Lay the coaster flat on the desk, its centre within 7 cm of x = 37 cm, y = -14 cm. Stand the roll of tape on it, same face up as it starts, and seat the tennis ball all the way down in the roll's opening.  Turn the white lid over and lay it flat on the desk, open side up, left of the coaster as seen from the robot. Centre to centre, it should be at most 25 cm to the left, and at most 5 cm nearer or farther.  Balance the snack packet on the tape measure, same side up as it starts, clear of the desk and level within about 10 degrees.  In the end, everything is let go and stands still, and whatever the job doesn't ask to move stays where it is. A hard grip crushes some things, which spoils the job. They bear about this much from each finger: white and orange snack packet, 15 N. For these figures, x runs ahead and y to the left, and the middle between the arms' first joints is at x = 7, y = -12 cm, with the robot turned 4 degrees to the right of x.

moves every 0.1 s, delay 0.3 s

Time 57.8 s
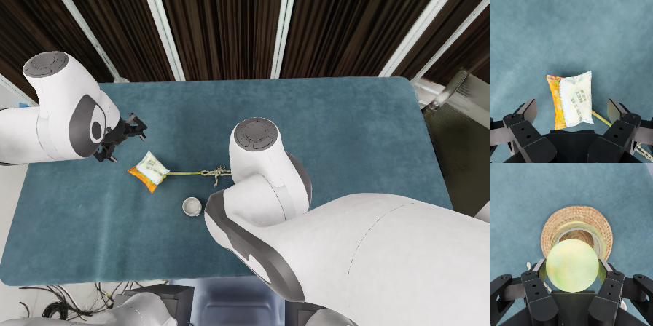C568 R497678296499600499451498413061e543540221 L414670327500600500572500569085e424540231

R503522500
R503519501
R504515501
R504513501
R504510501
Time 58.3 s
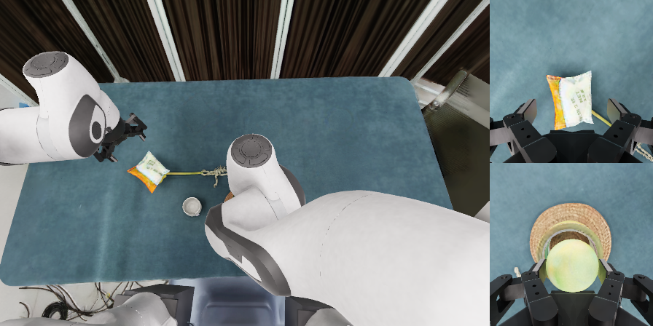C568 R496685294498600499451498413061e541541225 L414670327500600500572500569085e424540231

R504508502
R504507502
R504506502
R504505502
R503504502
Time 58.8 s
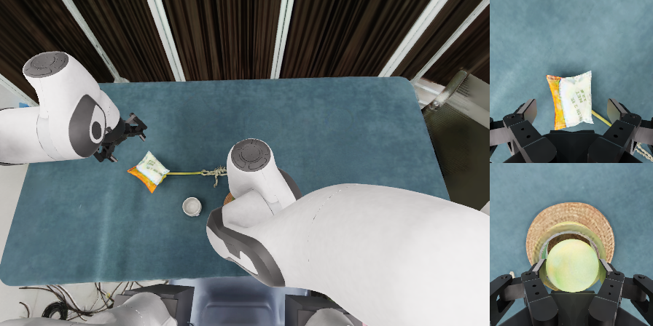C568 R497690294498600499451498413061e539543229 L414670327500600500572500569085e424540231

R503503502
R503502502
R503501502
R503501502
R503501501
